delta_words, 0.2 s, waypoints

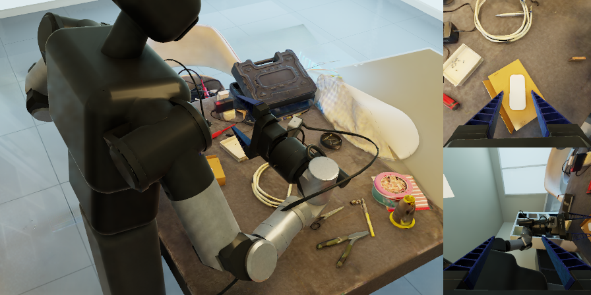R 41 698 990, -56 -15 81, -10 99 12, 103. L -74 960 1095, 55 82 -16, -29 0 -96, 64. Camera 1019, 0 63 77, 100 0 0

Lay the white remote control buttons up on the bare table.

R right 0 close 1 L left 1 down 6 away 1 tipaway 0 open 1
